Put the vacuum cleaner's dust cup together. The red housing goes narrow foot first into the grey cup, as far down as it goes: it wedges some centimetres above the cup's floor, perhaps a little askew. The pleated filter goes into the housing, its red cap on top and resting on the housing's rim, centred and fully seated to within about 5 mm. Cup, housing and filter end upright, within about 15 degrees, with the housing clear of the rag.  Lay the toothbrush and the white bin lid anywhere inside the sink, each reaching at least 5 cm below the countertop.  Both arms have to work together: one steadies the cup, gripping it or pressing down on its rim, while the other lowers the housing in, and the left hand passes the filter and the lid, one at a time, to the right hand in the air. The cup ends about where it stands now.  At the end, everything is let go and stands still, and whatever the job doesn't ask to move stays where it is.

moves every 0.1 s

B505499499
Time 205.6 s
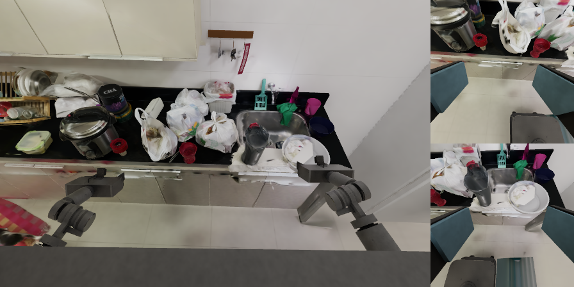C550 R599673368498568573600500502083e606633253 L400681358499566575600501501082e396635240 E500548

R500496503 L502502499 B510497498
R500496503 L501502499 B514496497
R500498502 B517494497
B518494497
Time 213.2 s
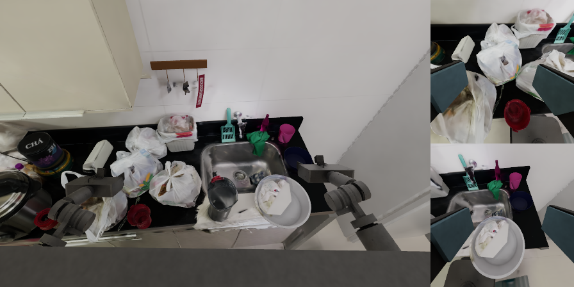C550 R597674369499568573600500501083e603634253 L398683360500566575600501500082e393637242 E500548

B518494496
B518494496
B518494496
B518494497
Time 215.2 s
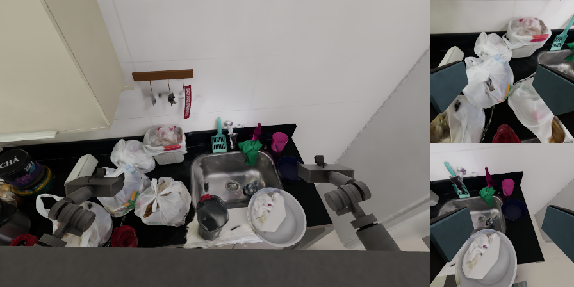C551 R597675364500568573600500500083e602636248 L398684356500566575600501499082e392638238 E500548

hold
hold
R497501498499502501500 L502502496500502500463
R493501496498503502500 L503503492499503500463
R484503494495506505500e498499505 L504507482498507501479
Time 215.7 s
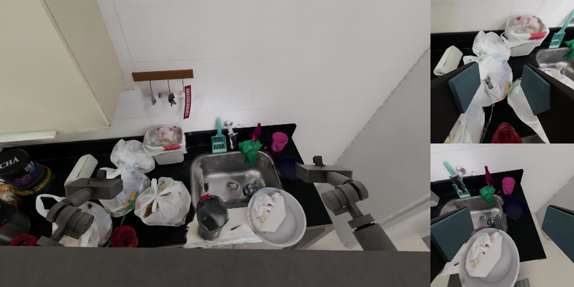C551 R594676362500570571600503496083e599636248 L399685353503567574600501495050e389637236 E500548

R478505491493510508500e493499507 L506510474498511501494
R470505488491513510500 L507514462497515501500
R461506484489515513500 L510516455496518501500
R456507483488517514500 L510519450496519501500
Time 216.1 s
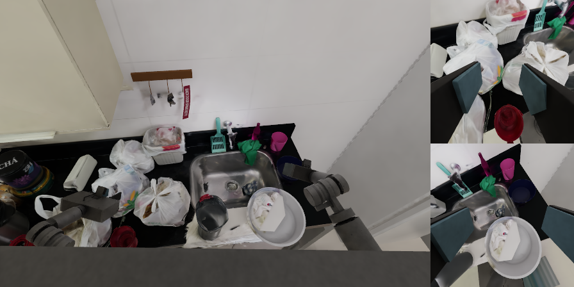C551 R583678357502579562596516477083e591635252 L402690339517570569597501475046e375634227 E500548

R455508483487518514500 L511520448496520501500
R453507483487517515500e475492515 L511525450495521502500
R454506482487518515500e482492515 L511528454496521502500
R458506483487518513500 L511533465497517502500
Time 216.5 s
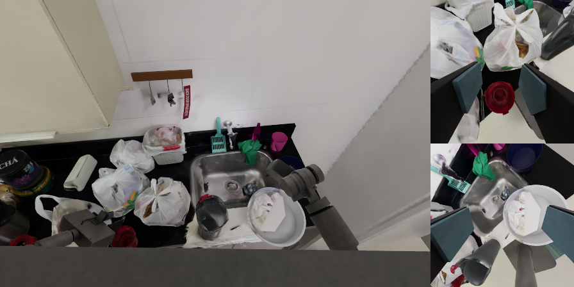C551 R564682349499590544579528445083e578632257 L408700318537573557584500446046e357624223 E500548

R456507483487517514500 L510536475497515502500
R455507482487517515500 L509532483498512501500
R456507482487518514500e488492510 L507528489499510501500
R460506484488516512500e499495511 L506523492499508501500
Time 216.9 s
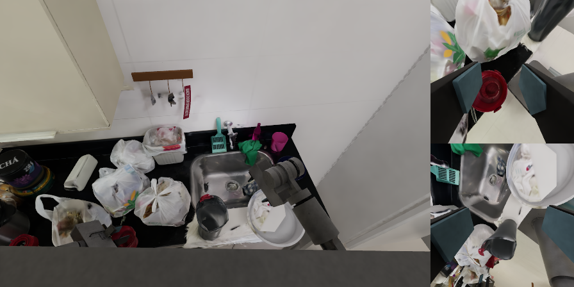C551 R542686340486596525550529418083e568628262 L412716309546576546571500430046e353623231 E500548

R467506487490514510500 L504517494500506501500
R472505489492512509500 L503511496500504501500
R475504489493510508500 L502507497499502501500
R480503492494508507500 L501503499
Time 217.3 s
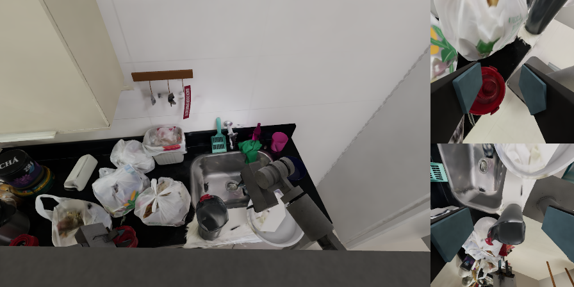C551 R530688335476596516530523408083e567626264 L413720307547577543567500426046e353623235 E500548

R485503494495506505500
R491502496497504503500
R494501498498502502500e510501505
R497500499e510501505
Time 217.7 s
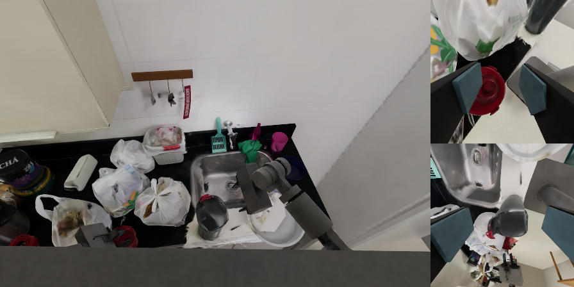C551 R525688333472595513524520405083e569626266 L413720307547577543567500426046e353623235 E500548

R502500501
R500500500
hold
L500504499501501500494
L501508498501501499494
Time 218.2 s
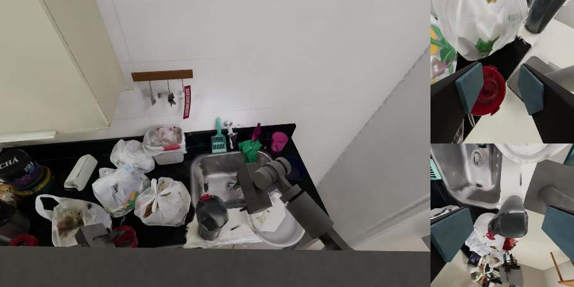C551 R525689334472595513524520405083e569626266 L413721307548577543567501425042e354623235 E500548

L500517496
L500524495
L500527495
L500527496
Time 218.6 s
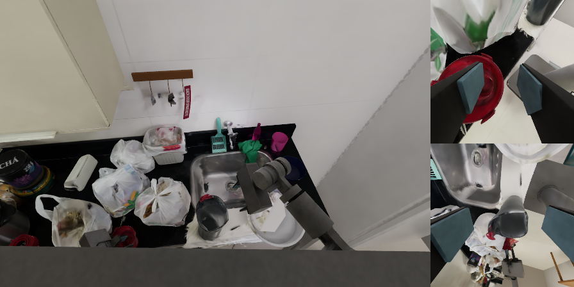C551 R525689334472595513524520405083e569626266 L413732305548576543566500425041e359627238 E500548

L501522498
L501518500
L500512501
L500506501
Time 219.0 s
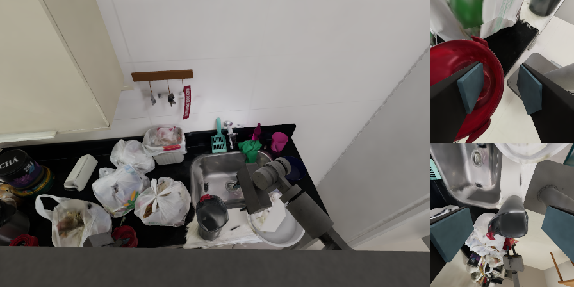C551 R525689334472595513524520405083e569626266 L413739305548576543566500425041e364629242 E500548

L500503500
hold
hold
hold
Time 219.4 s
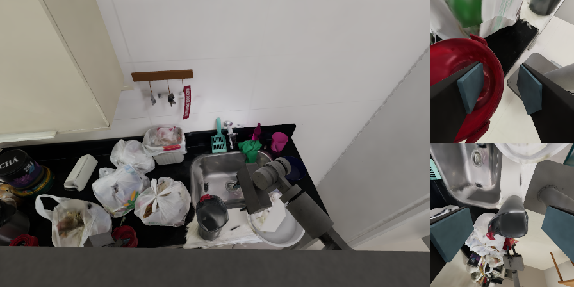C551 R525689334472595513524520405083e569626266 L413739305548576543566500425041e364630242 E500548

L500500501500500500492
L500500500500500500492
L500500500500500500483
L500500500500500500483
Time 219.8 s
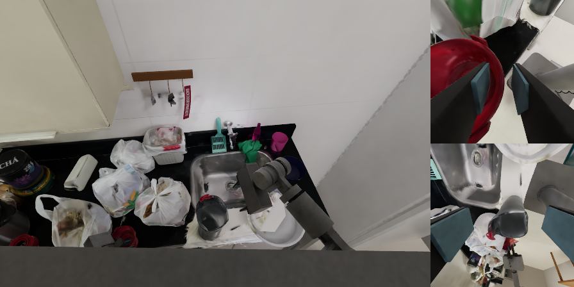C551 R525689334472595513524520405083e569626266 L413739305548576543566501425024e364630242 E500548

L500500500500500500484
L500500500500500500486
L501500500500500500490
L500500500500500500491
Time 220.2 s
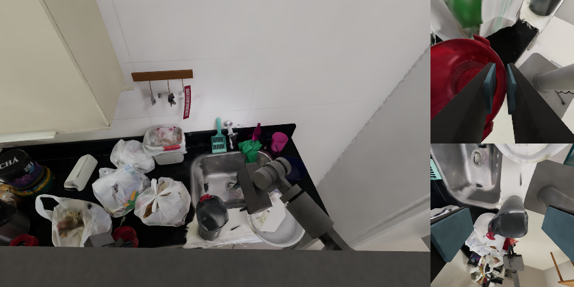C551 R525689334472595513524520405083e569626266 L413739305548576543566500425012e364630242 E500548

L500500500500500500495
L500500500500500500495
L500500500500500500495
hold
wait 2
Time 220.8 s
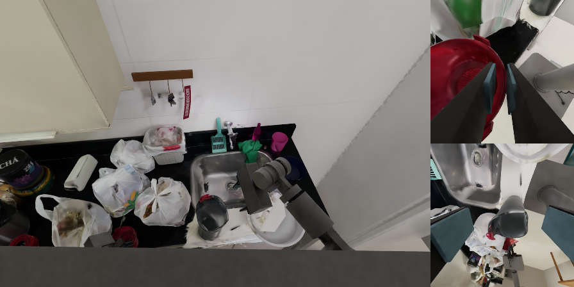C551 R525689334472595513524520405083e569626266 L413739305548576543566500425012e364629242 E500548

R497504499500500500460 L500495500
R493507499500500500460 L500490500
R484514498500500500460 L499479500
R477520497500501500460e499495506 L500469500
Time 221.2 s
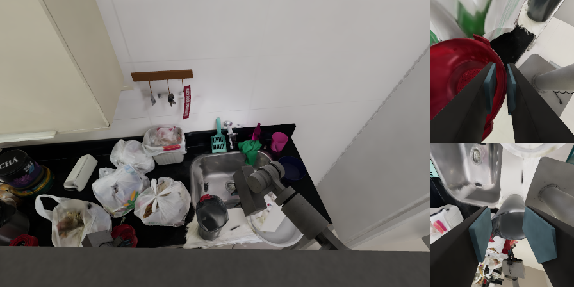C551 R520693333472595513524520405027e568625266 L414732305548576543566500425012e360627238 E500548

R479521496500500499464e501495509 L508460499
R486522498501499499482 L515453499500502500490
R492521499 L528455501500504500490
R497520499 L540461501500506500490
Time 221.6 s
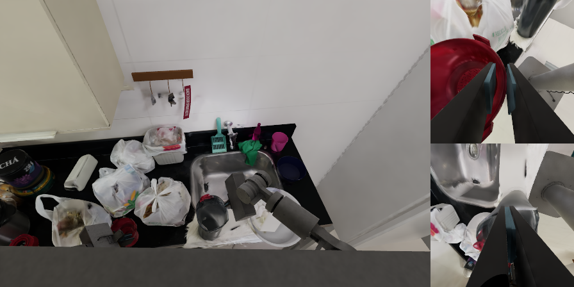C551 R515702333472595514524521405000e567623268 L420715305548577541564501423012e354624232 E500548

R499514500e504496508 L545462502500506499490
R500508499e506497509 L544462502500506500490
R503504501 L545461504501506500490
L546462504501505499490
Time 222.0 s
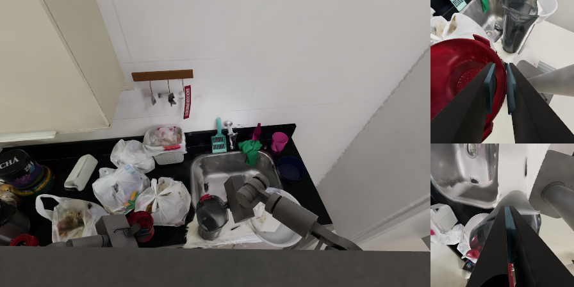C551 R514706332472595514524521405000e568622271 L439699305552578536557500418012e358627235 E500548

L549467507500505499490
Re506498507 L551472510500506499490
Re508497508 L553476514501506499490
R502500501 L555480516501505499490
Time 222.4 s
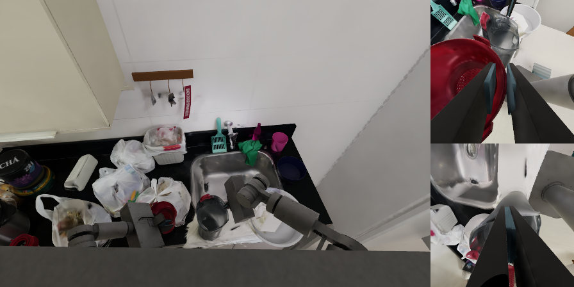C551 R515706333473595514524521405000e570622272 L464686309556577531548500412012e374633247 E500548

L556485517501504499490e555514521
L556489516500504499490e560511516
Re508496509 L553492515500503499490
Re508496509 L548497514500503500490
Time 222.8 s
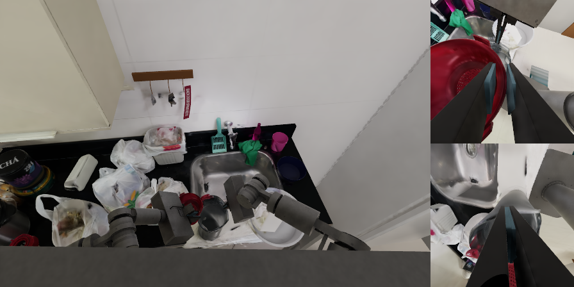C551 R514706333472595514524521405000e571622273 L487683315557577528544500410012e397637255 E500548

R503501501 L541499511
L535498511501502499490e541499503
L528499509e535499498
L523500506
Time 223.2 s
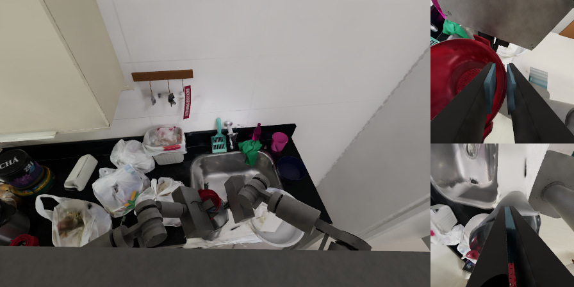C551 R514706332473595514524521405000e572622274 L501683318558577526541500409012e411636258 E500548

Re507495509 L514500504
Re507495510 L508500502500501500490
R503501501 L504500501
hold
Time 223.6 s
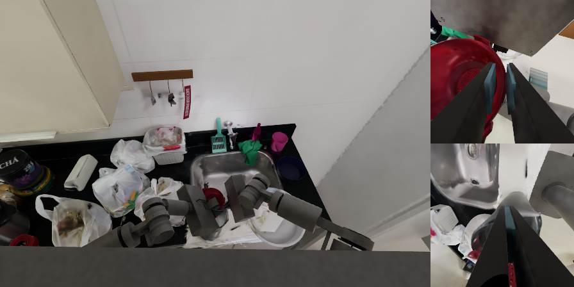C551 R515706333473595514524521405000e574621275 L504683319559577526541500409012e414635259 E500548

hold
hold
hold
hold
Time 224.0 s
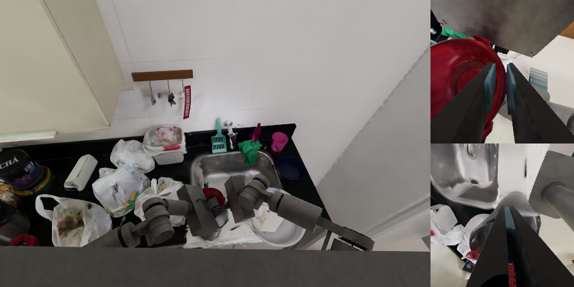C551 R515706333473595514524521405000e574621276 L504683320559577526541500409012e414635259 E500548

hold
hold
hold
hold
R499501500
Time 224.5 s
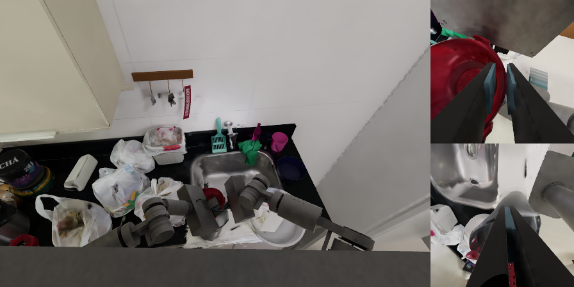C551 R514706333473595514524521405000e574621276 L504683320559577526541500409012e414635259 E500548

R499502500
R501503500
R500503500
R500504500
